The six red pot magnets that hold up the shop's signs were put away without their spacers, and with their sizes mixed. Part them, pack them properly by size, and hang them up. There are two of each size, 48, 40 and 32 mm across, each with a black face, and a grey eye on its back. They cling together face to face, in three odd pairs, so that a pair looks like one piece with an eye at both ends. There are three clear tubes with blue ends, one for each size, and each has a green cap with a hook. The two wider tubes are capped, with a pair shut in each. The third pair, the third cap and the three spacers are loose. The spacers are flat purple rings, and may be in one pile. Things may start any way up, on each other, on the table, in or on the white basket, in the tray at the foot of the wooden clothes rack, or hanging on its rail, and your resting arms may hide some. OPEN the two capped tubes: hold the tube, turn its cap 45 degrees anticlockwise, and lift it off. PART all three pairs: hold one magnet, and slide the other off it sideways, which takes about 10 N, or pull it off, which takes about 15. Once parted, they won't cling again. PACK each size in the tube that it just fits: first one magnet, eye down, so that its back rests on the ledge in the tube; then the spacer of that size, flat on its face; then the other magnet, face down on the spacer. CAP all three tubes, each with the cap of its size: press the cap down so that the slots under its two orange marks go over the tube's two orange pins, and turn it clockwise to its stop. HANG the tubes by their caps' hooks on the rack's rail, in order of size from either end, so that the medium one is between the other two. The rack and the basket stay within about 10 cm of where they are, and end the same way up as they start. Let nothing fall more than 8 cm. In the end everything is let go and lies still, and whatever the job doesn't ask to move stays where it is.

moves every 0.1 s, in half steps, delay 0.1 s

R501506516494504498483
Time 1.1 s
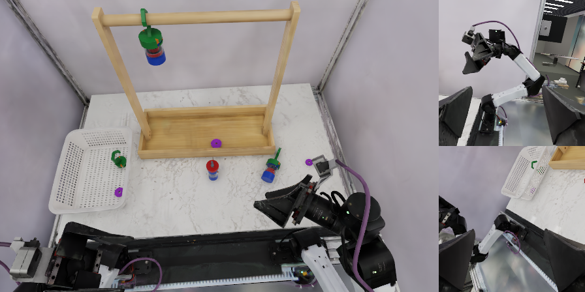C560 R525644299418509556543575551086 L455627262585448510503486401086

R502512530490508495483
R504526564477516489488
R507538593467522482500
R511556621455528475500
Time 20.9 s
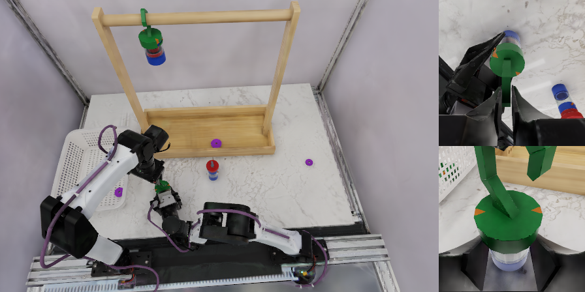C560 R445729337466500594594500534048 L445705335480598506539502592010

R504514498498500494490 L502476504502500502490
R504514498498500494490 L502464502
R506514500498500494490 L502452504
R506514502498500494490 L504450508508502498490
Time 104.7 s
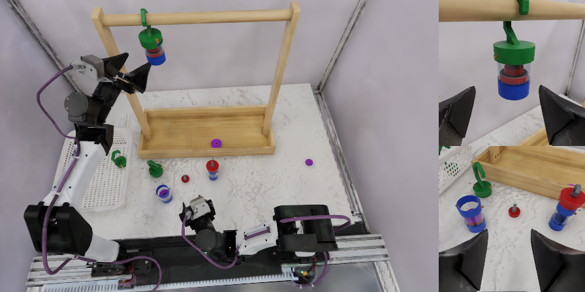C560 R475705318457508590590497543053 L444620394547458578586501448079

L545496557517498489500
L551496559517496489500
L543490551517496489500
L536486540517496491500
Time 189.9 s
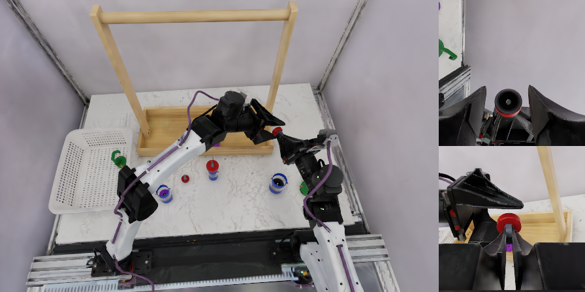C560 R547661353467484593585538537007 L547664361587539531533408522052

L500504500
L502508500
L502508500
L502508502
L502508502
L502508502
L502508500
L502508502
L502508500
R502500500 L500506502
R504500498 L502506502
R504498498 L500506502
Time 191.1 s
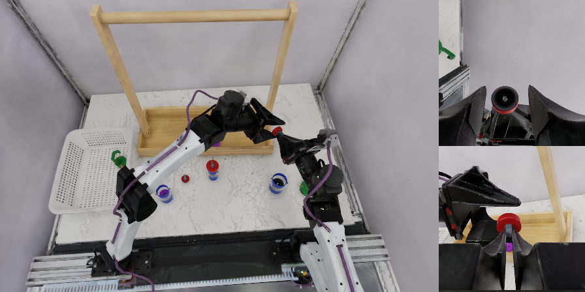C560 R547661353466484593585538537007 L547664361587539531533408522052

R504496496 L502506500
R504498498 L502506500
L502506500
R502506500 L502506502
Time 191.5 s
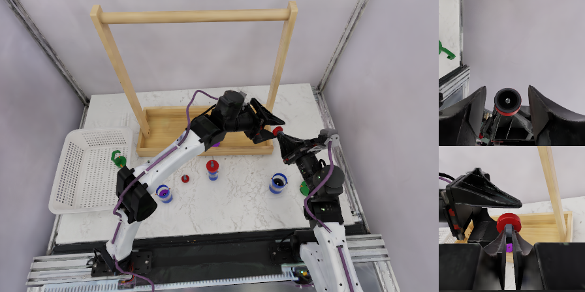C560 R547659353466483593585537538007 L547664361587539531533408522052

R504506500 L500506502
R504506502 L500506502
R504508502 L502506500
R500506502 L502506500
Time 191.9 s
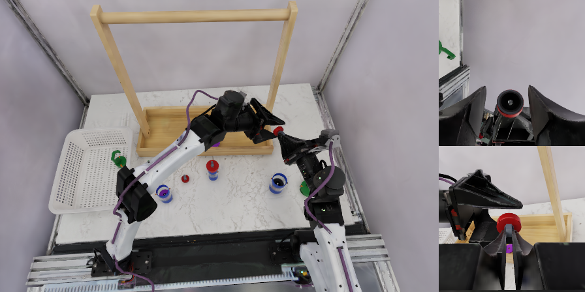C560 R547659353466483593585537538007 L547664361587539531533408522052

R500506500 L502506500
R500504500 L500504502
L500506500
L502506500
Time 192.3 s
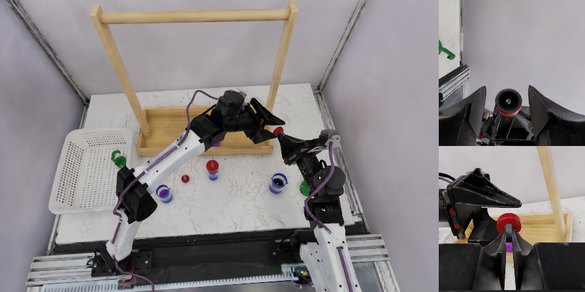C560 R547660353466484593585537537007 L547664361587539531533408522052

L502506500
L500504500
L500504502
L500504500498500502460
L502504500498500502460
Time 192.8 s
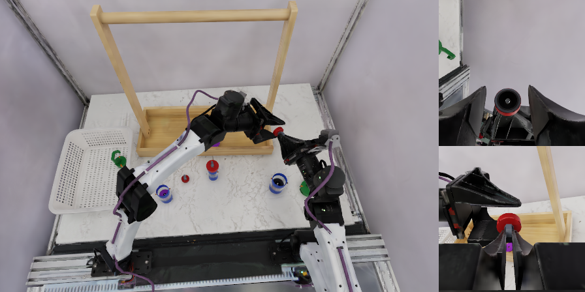C560 R547660353466484593585537537007 L547664361587539531533408522041

L500504500498500502460
L500502500500500502469
L500502500500500500469
L500502500500500500469
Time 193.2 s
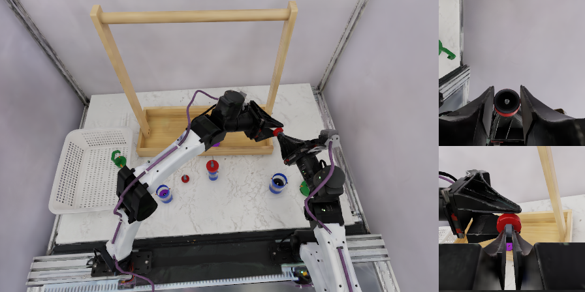C560 R547660353466484593585538537007 L547664361587539531533408522031

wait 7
R500498500502502500523
R500498500502502500523
R500498500502502500521
R502502502
R502508502
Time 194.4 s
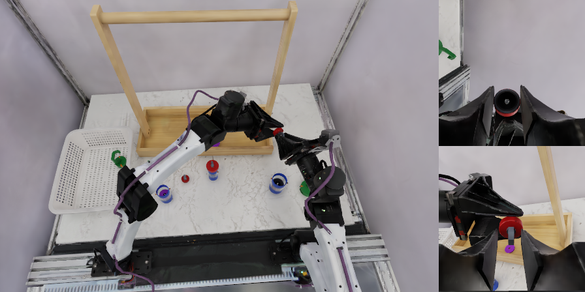C560 R547659352467482593585537538029 L547664361587539531533408523031

R502508502
R500508502
R498508502
R498508500
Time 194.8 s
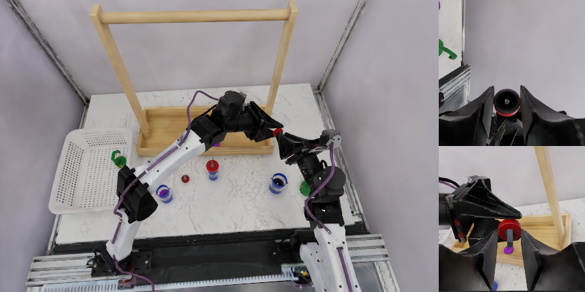C560 R548659353468482593585537537029 L547665361586540531534409523031

R501516484494496500500 L500496500
R506524466492496500500 L500494500
R513524455494496500500 L500496500
R519522449496498500500 L500496500
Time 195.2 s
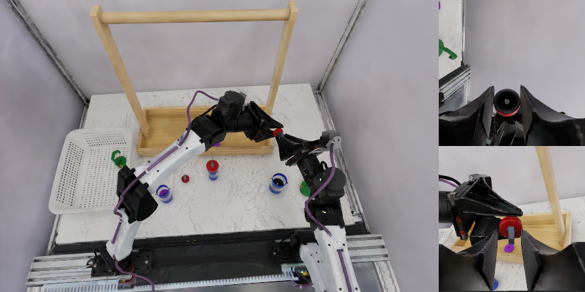C560 R548658349468481593585536537029 L547665361586540531534409523031

R512532469492498502500 L486492505512506499490
R503548490486496503500 L471486508524512499490
R494556504480494503500 L435482512542520500490
R496552506482494503500 L403462516560526498490
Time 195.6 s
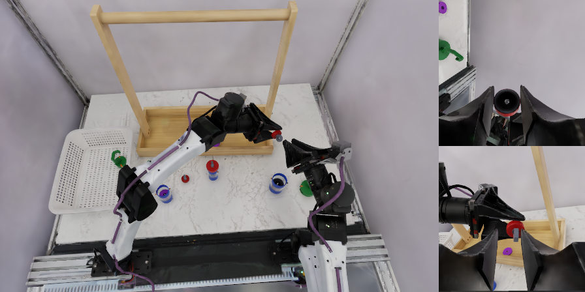C560 R551656344470477593586534537029 L545671363586542530538409518031

R495552514480500501533 L363442510580532495490
R495556522476506497533 L341414505599538490490
R480570539465508490524 L334410488611540490490
R467578552455512483500 L337420476615542493490
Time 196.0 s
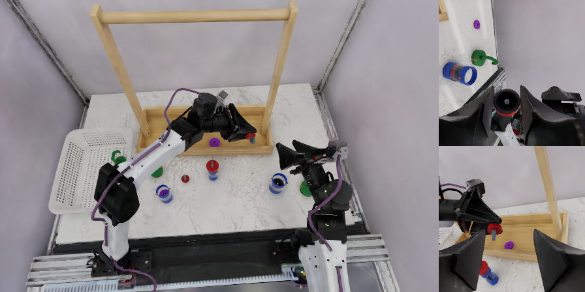C560 R548661346467485593585537536062 L521675367587537531543411487031

R446580567446514473500 L346450461616540497490
R436572574442516467500 L353472451616540501490
R429568578440516460500 L359490440616536505490
R429572578438516458500 L366496434616534507490
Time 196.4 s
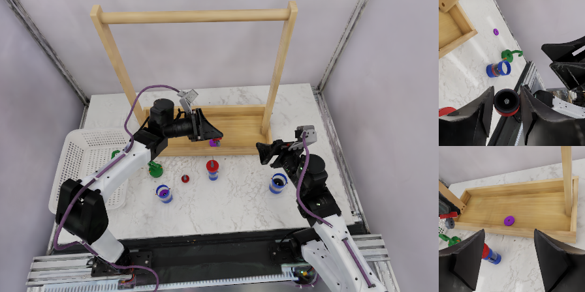C560 R533674356465519592589536527062 L495677362591526533541428444031

R433570576440516460500 L378500427614532507490
R432566572442512463500 L388502423610530508490
R436558570446512469500 L406508424602526508490
R434556570448510473500 L420514427592524509490
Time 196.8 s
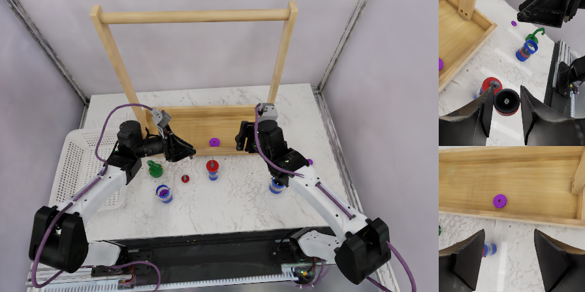C560 R518685370474553581596524515062 L475683352593516534537463415031

R436572562448510473500 L440514434578520509490
R437586554448508473500 L453512443566516508490
R441600543448508471500 L471504456548512505490
R446606535450508471500 L480500467532510502490
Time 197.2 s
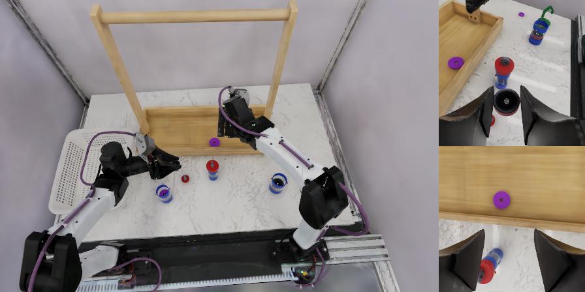C560 R505697383482573566598516509062 L465689343594511533534491406031

R459608522456508471500 L491492479520508499490
R467608512460508472500 L497490488512508499490
R480594501465506476500 L501488490508506498490
R484578497471506478500 L501488490506506498490
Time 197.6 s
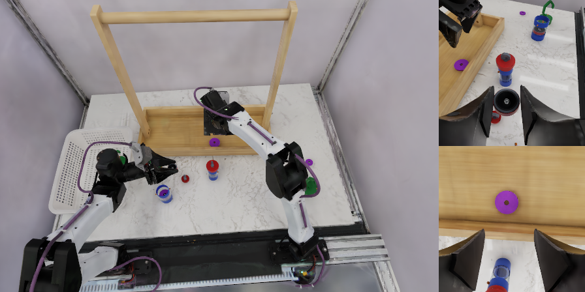C560 R496714390492586550600506505062 L464689342594509532532499405031

R494554494481506483500 L501490490
R498534494487504487500 L501492490
R504516492492504492500 L498494492
R506502494496504494500 L498496494
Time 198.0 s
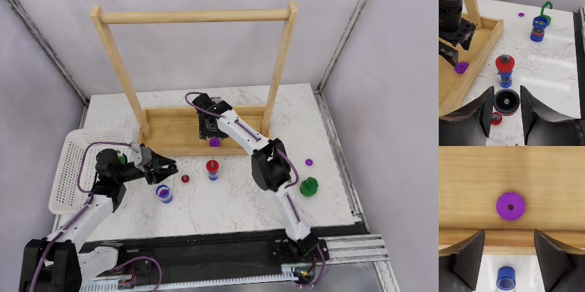C560 R493722390497590543600501505062 L464688341595508531531500405031

R508498494498504494500 L500498496
R508498494498504494500
R508498496498502494500
R508498494498502494500
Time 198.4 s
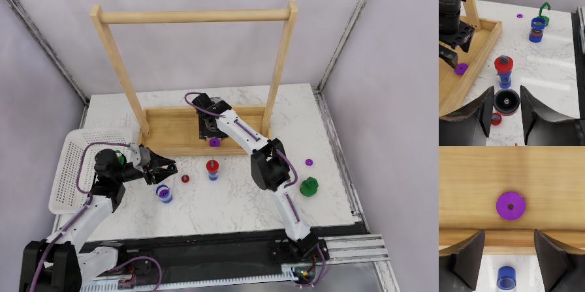C560 R493722390497590542600501504062 L464688341595507530530501405031

R506500496
R506502494
R502502496
hold
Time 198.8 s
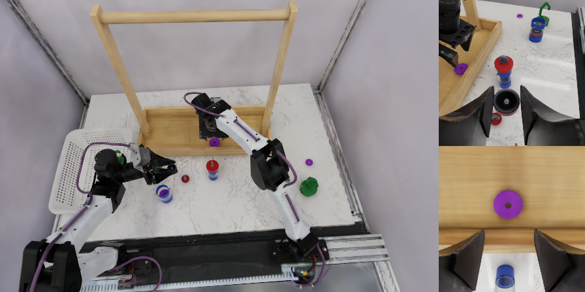C560 R494722389500591542600499503062 L464688341595507530530501405031

hold
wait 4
R500504508
R499510514502500502500
R497526522
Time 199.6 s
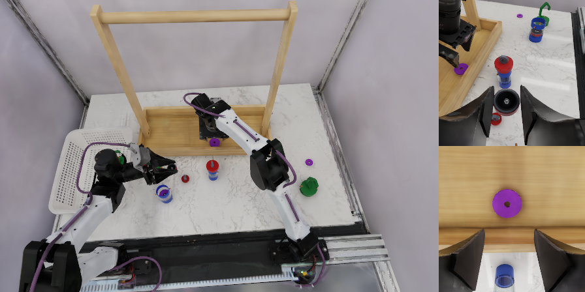C560 R494722389500591542600498503062 L464688341595507530530501405031

R496538528
R496548534
R496550538
R498542532506500504500
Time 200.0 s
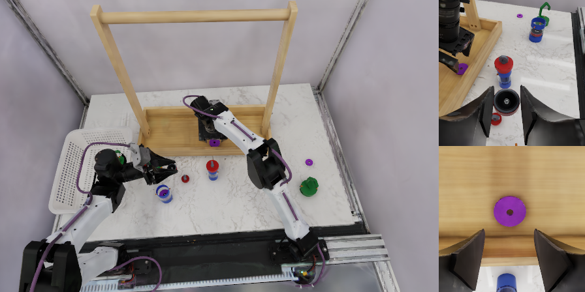C560 R493730391501592540600497503062 L464688341595507530530501405031

R496532530506500504500
R501522524506500504500
R507526516
R511530511
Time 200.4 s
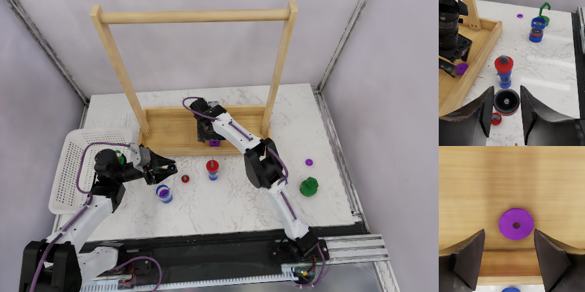C560 R491732394499590543600500503062 L464688341595507530530501405031

R516532507
R518532503
R518528503
R516522505
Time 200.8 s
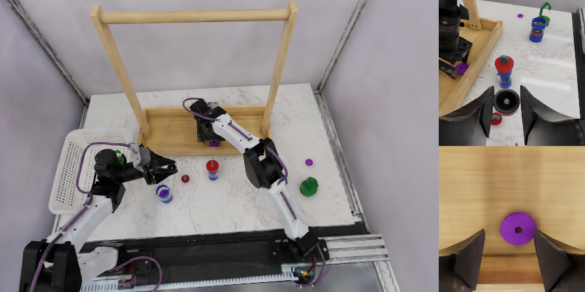C560 R491734394499590543600500503062 L464688341595507531531501405031

R516518505
R516516505
R518516505
R518516503
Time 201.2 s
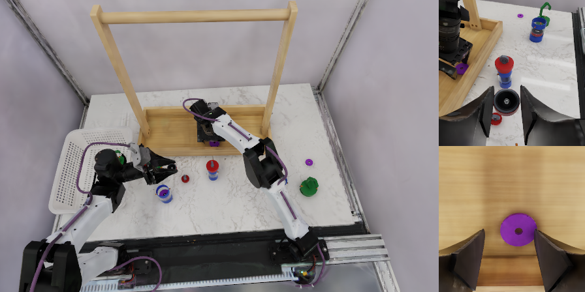C560 R491735394499590543600500503062 L464688341595507531531501405031

R516514503
R514512501
R514512501
R512512501
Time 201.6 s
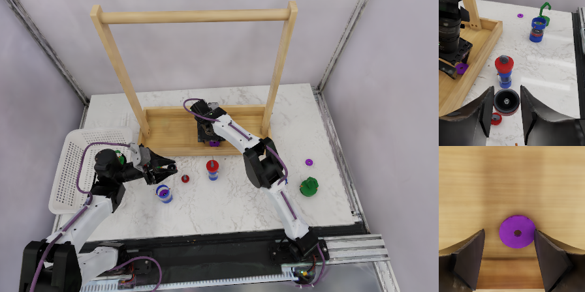C560 R491735394499590544600500504062 L464688341595507531531500405031

R514512501
R514512501
R514512501
R512512499
R512512499
R512512499
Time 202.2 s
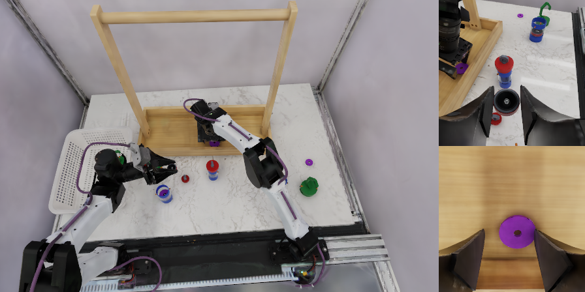C560 R491735394499590544600500504062 L464688341595508531531500405031

R512512499
R510510499
R506506496
R504500496
R504494496498500500500
R508490498496500500506
R512488499496500498506
R516490499496502498505
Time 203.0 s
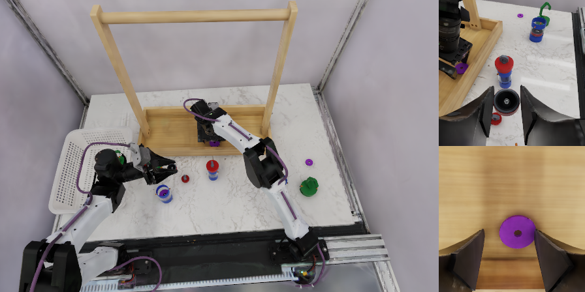C560 R491735394498590544600500504066 L464688341595508531531500405031

R518490499
R514492497
R506490494
R498490492
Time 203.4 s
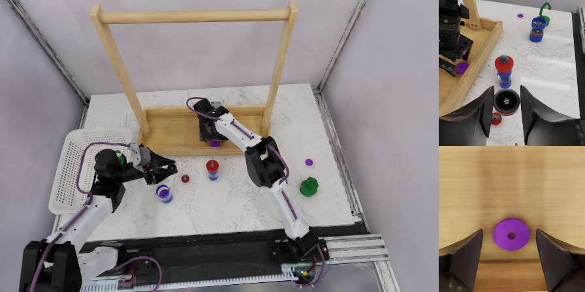C560 R494735396500590543600499502067 L464688341595508531531500405031

R495490490
R495490490
R494490492
R494488496
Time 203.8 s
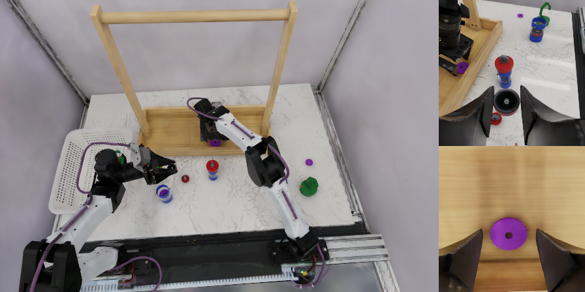C560 R495735395501591542600498502067 L464688341595508531531500405031

R494488500
R494488504
R492486506
R492488506
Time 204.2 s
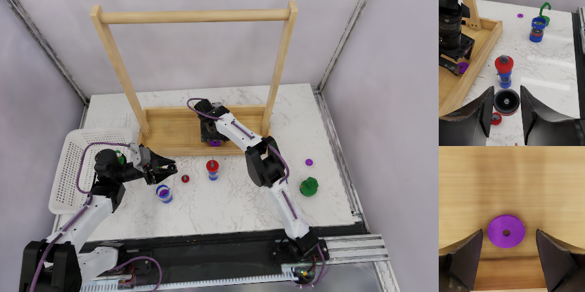C560 R495735394501591541600498502067 L464688341595508531531500405031

R494490504
R496496500
R496498500
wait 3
R498500500
hold
R496506498
R494508498
R494512496
R494516496
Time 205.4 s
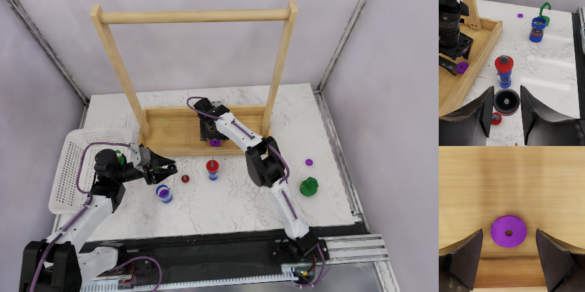C560 R494734395500591542600499502067 L464688341595508531531500405031

R494518496
R496520492
R499522490
R501522490
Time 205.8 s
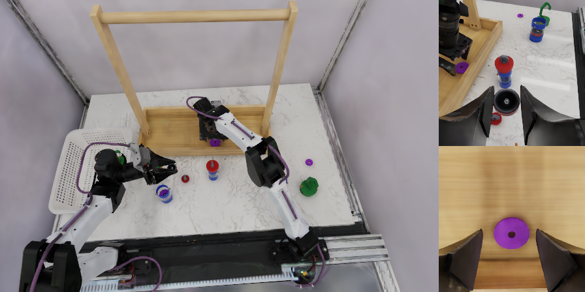C560 R494734396499590543600500502067 L464688341595508531531500405031

R501518490
R500516492
R500518492
R500514492
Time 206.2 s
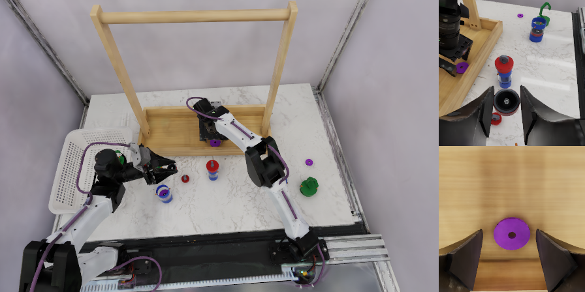C560 R493735395500590543600499503067 L464688341595508531531500405031

R502510494
R502506498
R502504498
R502504496
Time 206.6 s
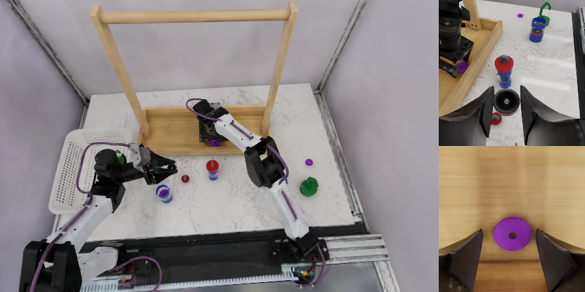C560 R493736395499590543600499503067 L464688341595508531531500405031

R504504496
R504504496
R504504496
R504504496
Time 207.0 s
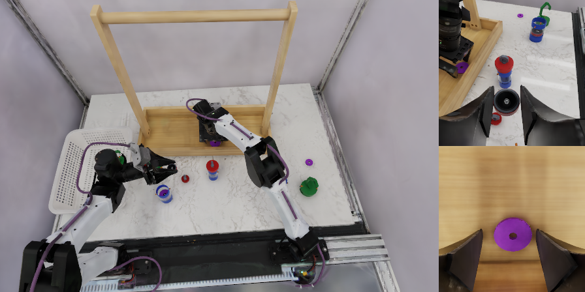C560 R493736395499590543600499503067 L464688341595508531531500405031

R504504496
R504504496
R504504496
R504502496498498498460
R504504496498498498460
R506502496498498498460
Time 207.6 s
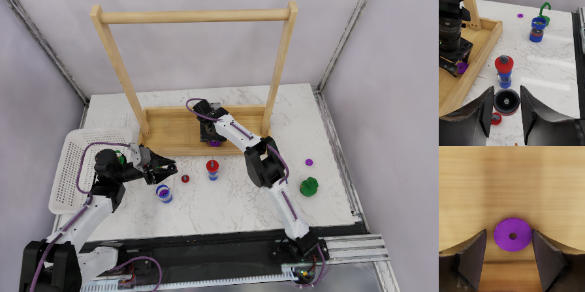C560 R493736395499590543600500502046 L464688341595508531531500405031

R506502496498498498460
R506504496498498498460
R504504496498498498460
R504502496
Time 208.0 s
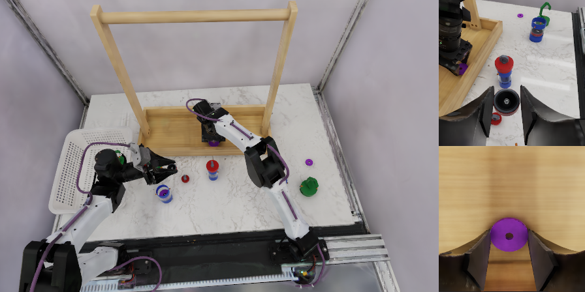C560 R493736395499590544600500502046 L464688341595508531531500405031

R504502496
R504502496
R504502498
R504502498
R504502498
R504502498
R504502498
R504502498
R504502498
R504502498
R502502498
R502502496
R502502496
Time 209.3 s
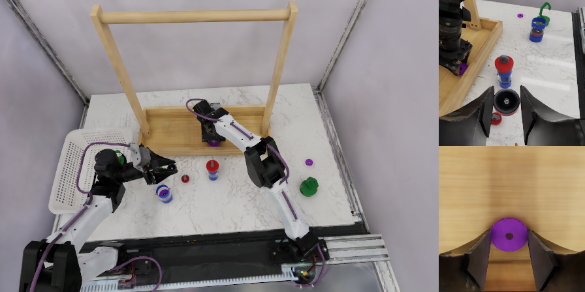C560 R493736395499590544600500503046 L464688341595508531531500405031

hold
R506494496496502498490
R510488495494502498490
R512462493494502496490
R506440496496502498490
R498408508
R491384521512506509490
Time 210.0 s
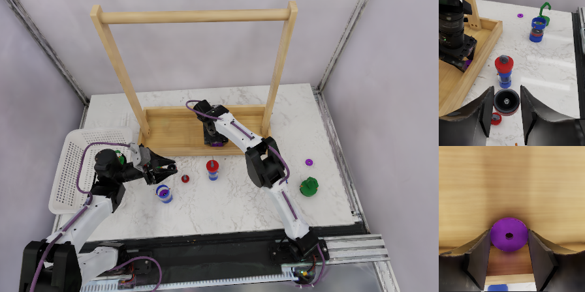C560 R497731390505593535600493505046 L464688341595508531531500405031

R501380516515510513490
R516386507515514513490
R539390488515520513490
R557372481521526515490
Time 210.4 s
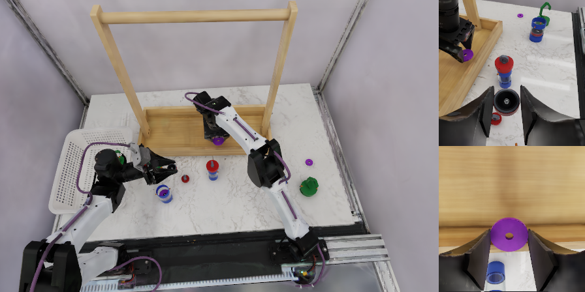C560 R500722387507594533600492504046 L464688341595508531531500405031

R572362466525530517490
R576362462531532520490
R579388455531532518490
R577414450531532518490
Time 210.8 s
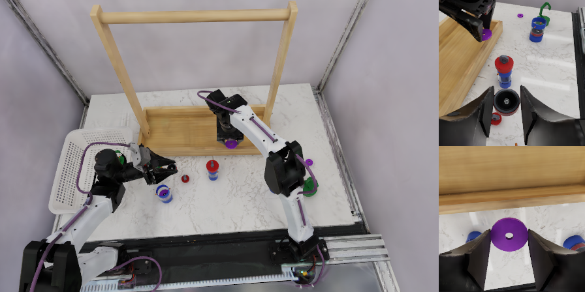C560 R515707373510594532600492494046 L464688341595508531531500405031

R577440446531532516490
R578456442531532514490
R578472440531532514490
R576482440531530514490
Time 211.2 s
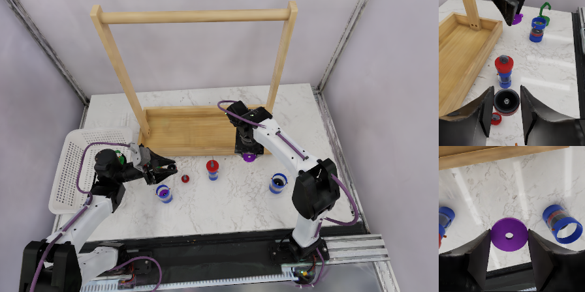C560 R531704355513594531598491484046 L464688341595508531531500405031

R569496444531530514490
R563506450531528512490
R550514459531526512490
R544520469529526510490
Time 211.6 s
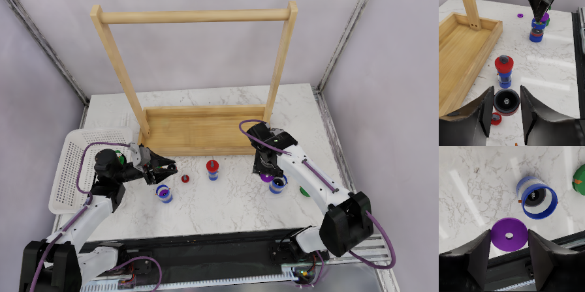C560 R545708337516594531597492476046 L464688341595508531531500405031

R533518484529524510490
R524516497527522510490
R511508513527518510490
R505502524525516510490
